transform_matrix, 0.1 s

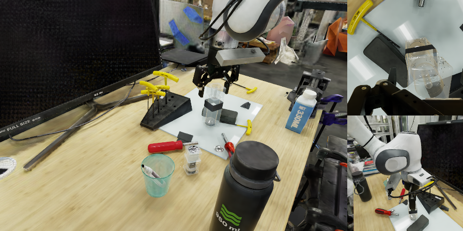R 558 -46 120, 1 0 -100, 57 82 1, 88. Camera 315 591 472, 44 -71 -55, -83 -56 6
matrix: -0.818 0.575 0.011 0.558 0.575 0.818 0.000 -0.046 -0.009 0.006 -1.000 0.120; gripper: 0.088

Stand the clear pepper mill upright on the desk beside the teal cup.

matrix: -0.819 0.574 0.010 0.559 0.574 0.819 0.000 -0.046 -0.008 0.006 -1.000 0.121; gripper: 0.084
